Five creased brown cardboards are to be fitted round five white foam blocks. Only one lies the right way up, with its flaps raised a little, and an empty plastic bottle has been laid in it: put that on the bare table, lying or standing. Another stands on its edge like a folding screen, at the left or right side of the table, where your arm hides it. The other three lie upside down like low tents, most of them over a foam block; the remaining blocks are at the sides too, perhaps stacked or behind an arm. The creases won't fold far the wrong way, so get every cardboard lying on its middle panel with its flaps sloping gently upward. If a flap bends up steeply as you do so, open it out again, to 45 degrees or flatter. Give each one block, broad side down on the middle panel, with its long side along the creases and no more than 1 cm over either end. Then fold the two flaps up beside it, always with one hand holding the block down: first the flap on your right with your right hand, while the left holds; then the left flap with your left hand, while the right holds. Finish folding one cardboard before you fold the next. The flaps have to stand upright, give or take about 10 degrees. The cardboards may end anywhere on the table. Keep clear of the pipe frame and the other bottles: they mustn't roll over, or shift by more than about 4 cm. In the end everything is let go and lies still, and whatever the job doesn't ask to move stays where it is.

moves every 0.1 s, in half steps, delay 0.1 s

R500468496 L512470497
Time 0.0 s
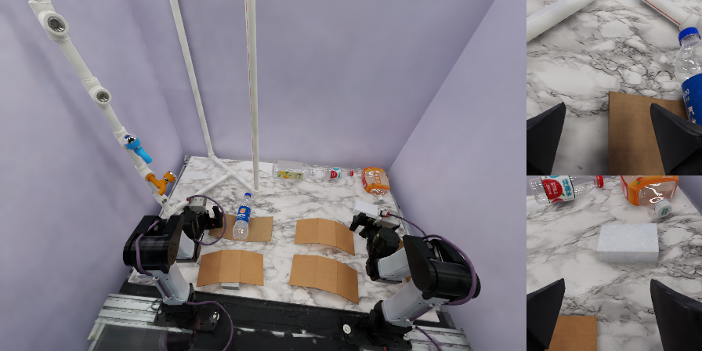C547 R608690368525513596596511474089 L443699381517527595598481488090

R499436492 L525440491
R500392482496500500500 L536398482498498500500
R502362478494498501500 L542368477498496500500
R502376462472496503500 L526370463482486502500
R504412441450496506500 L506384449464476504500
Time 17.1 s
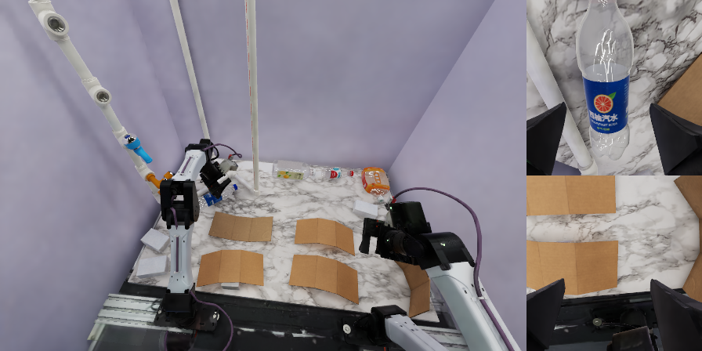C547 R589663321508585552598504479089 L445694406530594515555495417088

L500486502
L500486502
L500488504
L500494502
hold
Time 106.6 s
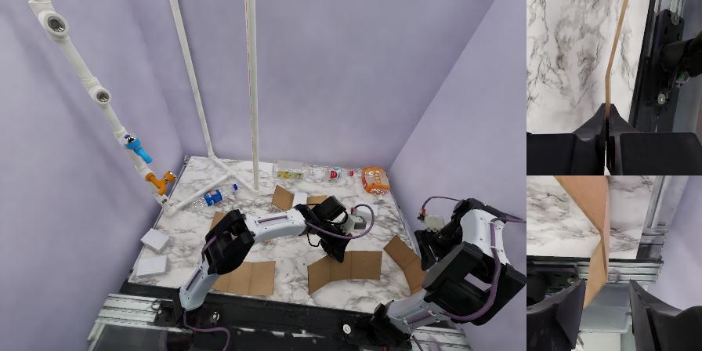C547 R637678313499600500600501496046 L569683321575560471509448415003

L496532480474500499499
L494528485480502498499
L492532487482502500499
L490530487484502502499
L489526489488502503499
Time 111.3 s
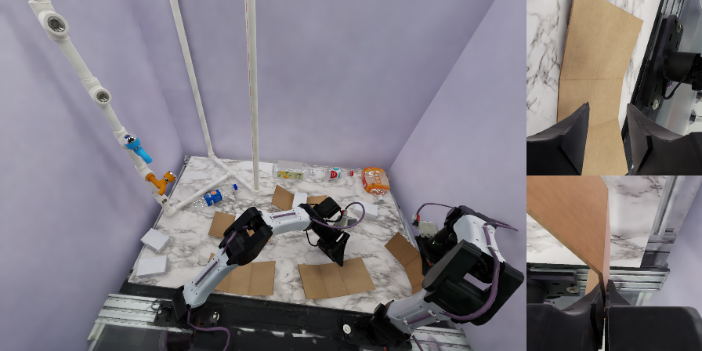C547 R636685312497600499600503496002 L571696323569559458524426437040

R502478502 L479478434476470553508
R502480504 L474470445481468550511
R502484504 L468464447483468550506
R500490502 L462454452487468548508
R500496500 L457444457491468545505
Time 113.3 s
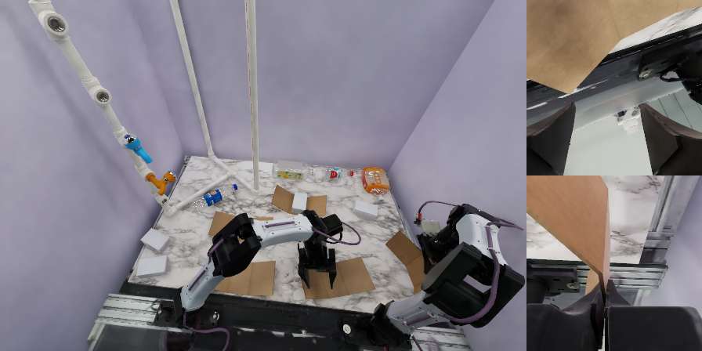C547 R636682312498600500600502497002 L547693304530588463593464490069

L484476500508498503500
L486476500508498501500
L486476500508498501500
L488478499508498501500
L492486501
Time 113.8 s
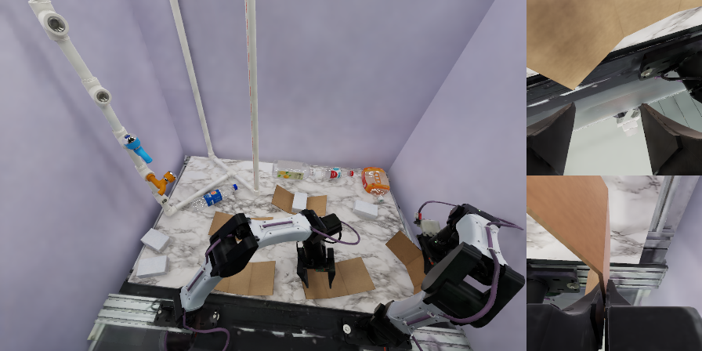C547 R636682312498600500600502497002 L546691304530589465593465491069

L496498500
L498508498
L500510498
L500508498
L502508498
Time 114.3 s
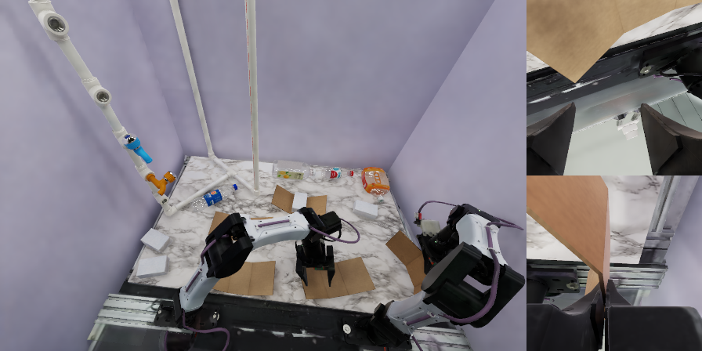C547 R636682312498600500600502497002 L545689305530590468593465491069

L502508498
L502508498
L502508498
L502508498
L502508498
L502508498
L500506498
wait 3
L474500505499490510505
L449500512500478522505
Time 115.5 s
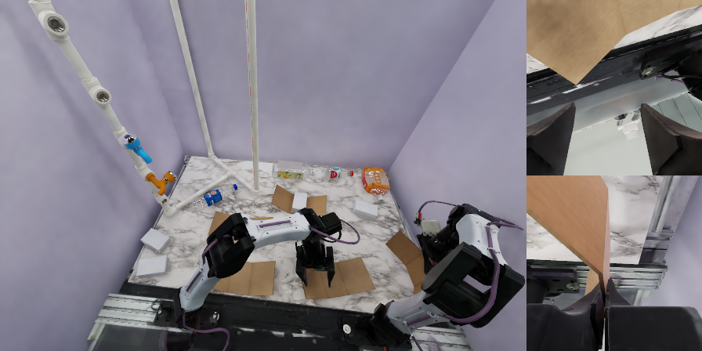C547 R636682312498600500600502497002 L545690305529590467594466491070

L424500523503466530508
L409488534508458533505
L405472549513454529508
L406468559517452526505
L429474546514462521500
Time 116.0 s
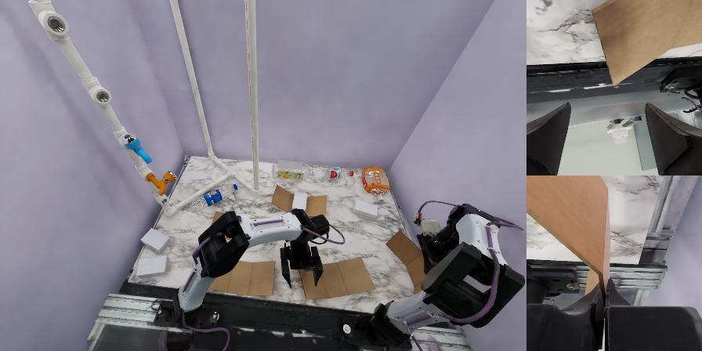C547 R636682312498600500600502497002 L531693307516594471599485508080

L426484544514464521505
L422490545515466523505
L424490543514468521500
L419486551516466520500
L417486551518464518500
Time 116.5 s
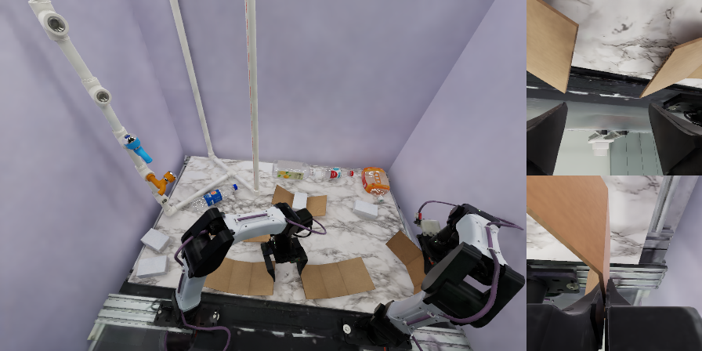C547 R636682312498600500600502497002 L518694314509597478596497527086

L417490546516466518500
L409490548518466520500
L409492548518466520500
L411492546518466520500
L405494547518466520500
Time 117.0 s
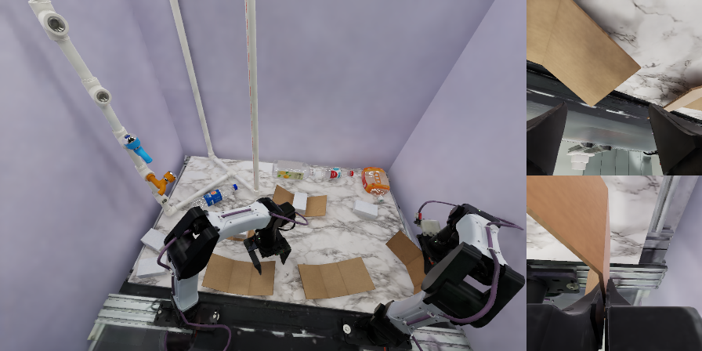C547 R636682312498600500600502497002 L504694321502599485589505545086

L403494547520466520500
L402496545520466520500
L400496543520466520500
L400496543520466520500
L400498543520468520500
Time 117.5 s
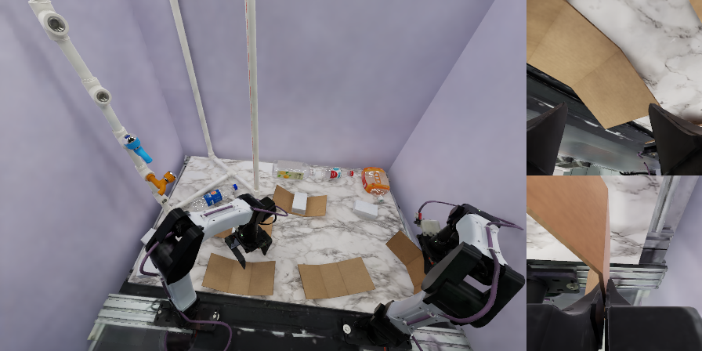C547 R636682312498600500600502497002 L488695328494599492578510562086

L398498542522468520500
L398498540522468520500
L400498537522468520500
L398498540524468519500
L398498538525468521500
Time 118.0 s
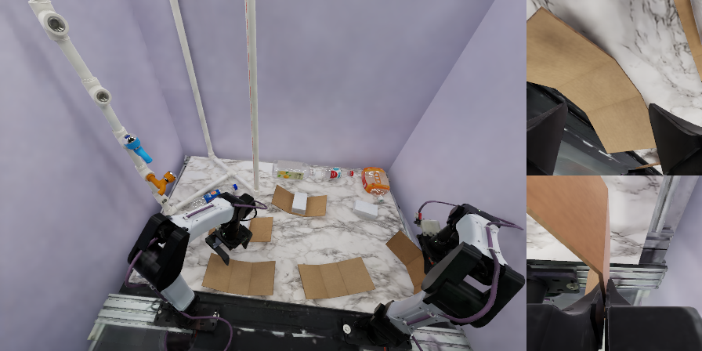C547 R636682312498600500600502497002 L471697332485599496563513577086

L397498534525468521500
L395498530525468523500
L392498528523468524500
L394498524523470524500
L392496520523468526500
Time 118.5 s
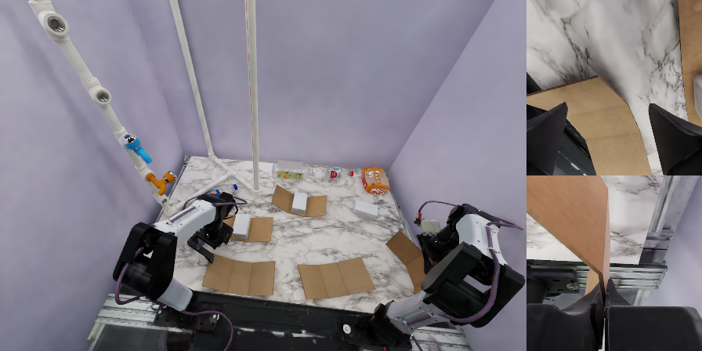C547 R636682312498600500600502497002 L453698335476597500545511589086

L391494514521470528500
L393492512521470528500
L392492508519470528500
L390492502517470530500
L393490500517472528500
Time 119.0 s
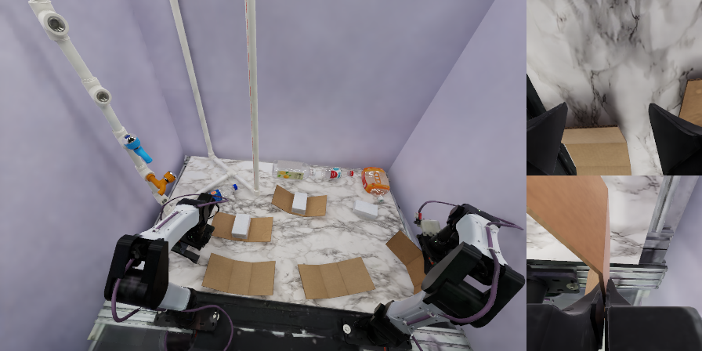C547 R636682312498600500600502497002 L436699336466594501525508597086

L390488492515472530500
L390486486514472533500
L396484483512474533500
L397484479510474533500
L405482476508476531500
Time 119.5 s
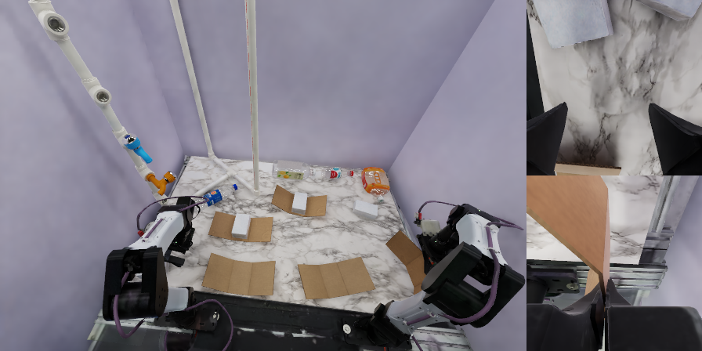C547 R636682312498600500600502497002 L420698332455589498503504600086

L411482476505478530500
L423482478505482528500
L442484486505490524500
L448486488502492522500
L451484489502492522500
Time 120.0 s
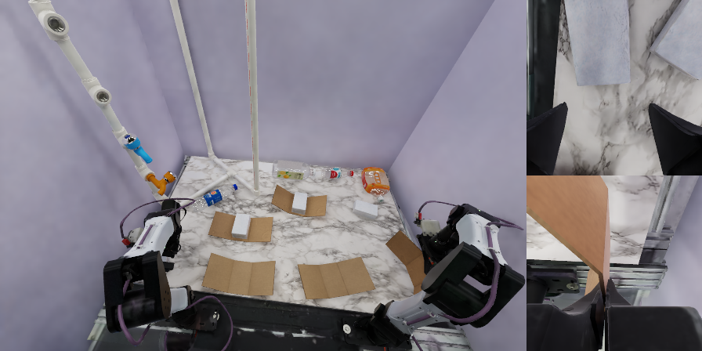C547 R636682312498600500600502497002 L409698328448585493490503599086

L451484489502490520500
L453484489502490520500
L456484489502492520500
L458486489502492520500
L458486487502492518500
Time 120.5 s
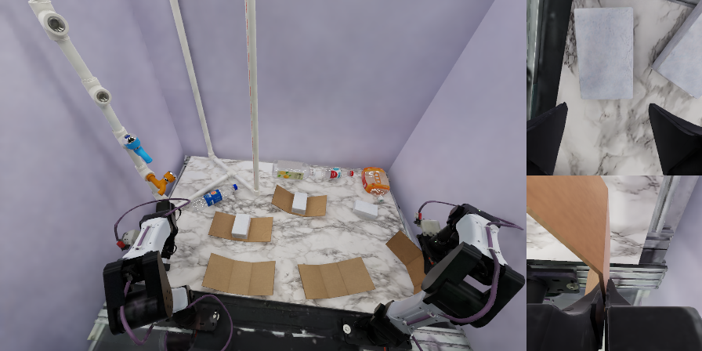C547 R636682312498600500600502497002 L405698326446583490485502599086

L458484489502492518500
L463484492502494516500
L471484495502498516500
L475486497502500516500
L475486497502500514500
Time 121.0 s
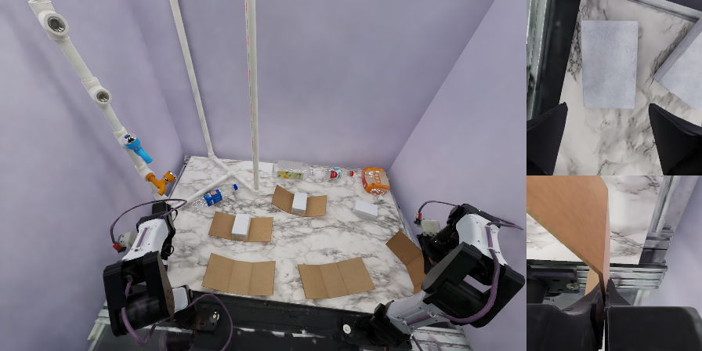C547 R636682312498600500600502497002 L402697325444582489482501598086

L475486497500498514500
L477486496499498512500
L484490498499498510500
L490492499501500506500
L496496502
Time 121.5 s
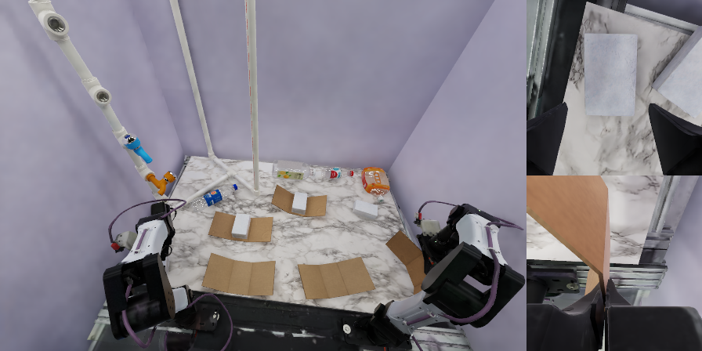C547 R636682312498600500600502497002 L400696324440579489481500598086

hold
hold
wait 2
R483482510502510502499
R468462520507518505499
R445442532511532511499
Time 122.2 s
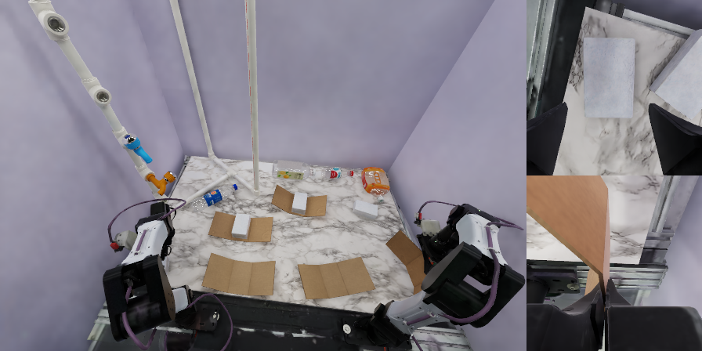C547 R636682312498600500600502495002 L399695324439578489482499598086

R426426542518540516499
R411426546518546520499
R402430543519550522499
R421446527514540519499
R421454527516542518499
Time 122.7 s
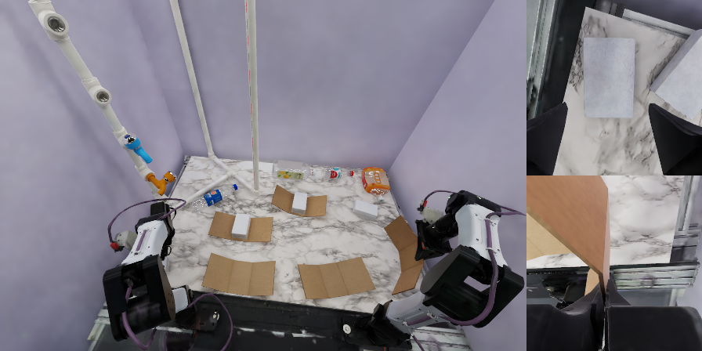C547 R626673320492599509596510474002 L399695324439578489482499598086

R421458531518546518499
R410462542520550520499
R405466549522552520499
R405480551525554521499
R407494551523556524499
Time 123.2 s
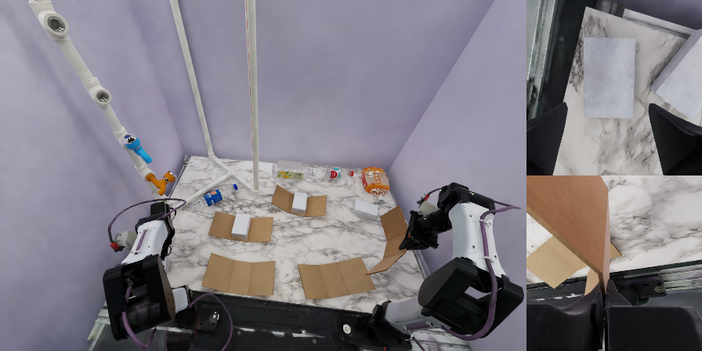C547 R612667326487597521585522452002 L399695324439578489482499598086

R411508552523558524499
R416510560525558521499
R419516563527558521499
R421518567529558521499
R423522571530560521499
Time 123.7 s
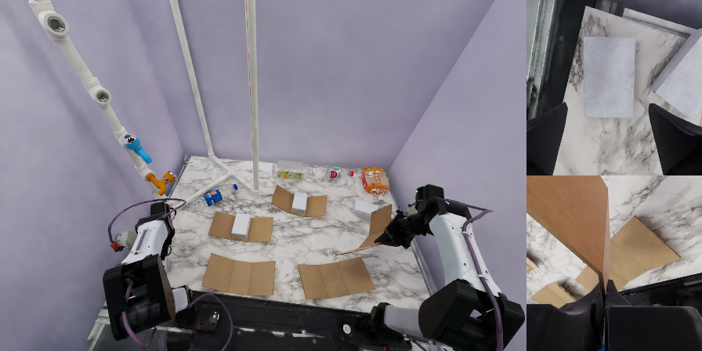C547 R595671333484593533564535432002 L399696324439579489482499598086

R426524573530560519499
R453514562526546513499
R459514563527548511499
R459518567527550511499
R466516552525542507499
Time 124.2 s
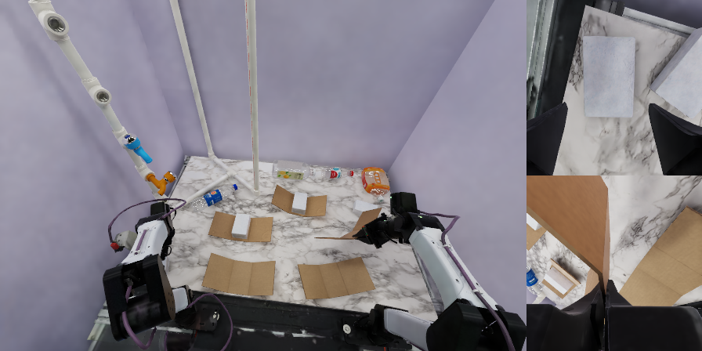C547 R582677340485588545540547421002 L399696325439579489482499598086

R456516555525542511499
R461516563529550511499
R468512556527542509499
R464516552525540509499
R474510555527542509499
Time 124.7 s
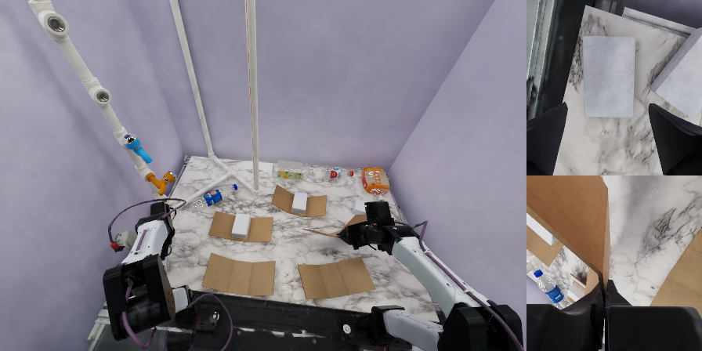C547 R571685346490584553522554418002 L399696325439579489482499598086

R476514551525538507499
R480524540519530506499
R494522535517524504499
R501520530516518502499
R501518524514514500499
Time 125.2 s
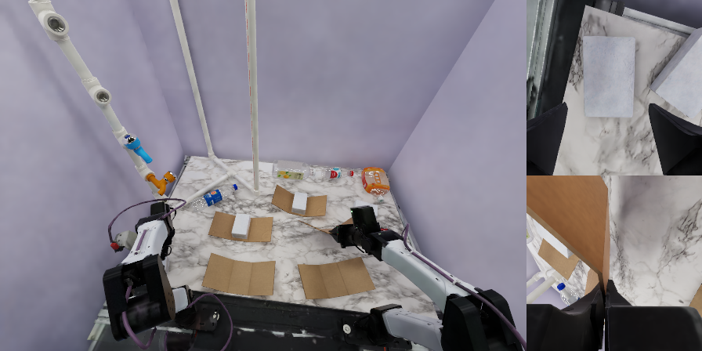C547 R567690351496580559506559420002 L399696325439579489482499598086

R498508520512510501499
R500506516512506499499
R499508512510504499499
R501516510510504497499
R501518508508502497499
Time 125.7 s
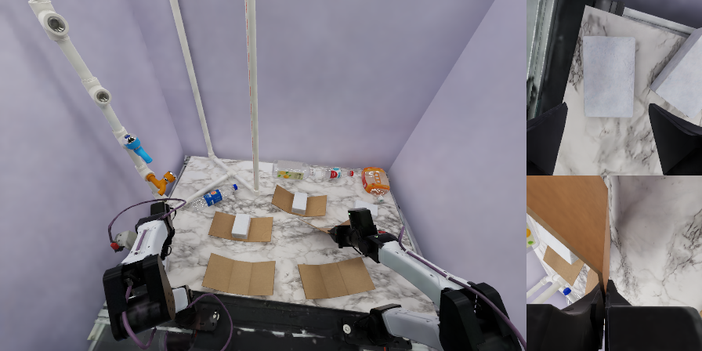C547 R567693353497579561502562421002 L399696325439579489482499598086

R501514508508502497499
R501506508508502497499
R501500508508502497499
R501500506508502497499
R501502506506502497499
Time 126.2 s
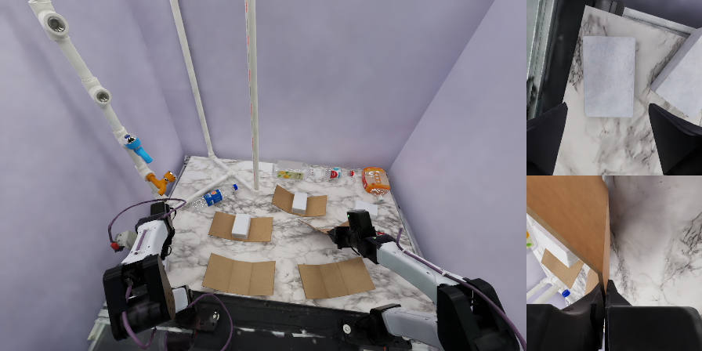C547 R567694353497579562502562421002 L399696325439579489482499598086

R501502506506502497499
R500500504506502497499
hold
hold
hold
